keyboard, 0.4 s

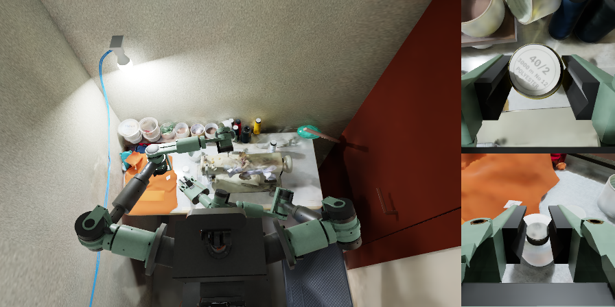R -265 1337 561, -57 50 65, 75 -1 67, 18. L -34 1265 773, 1 91 42, 100 0 -3, 39. Camera 1428, -1 88 48, 100 1 0

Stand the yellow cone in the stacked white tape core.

R> a9 f4 w9 x6 L> a89 r13 s45 q10 x7
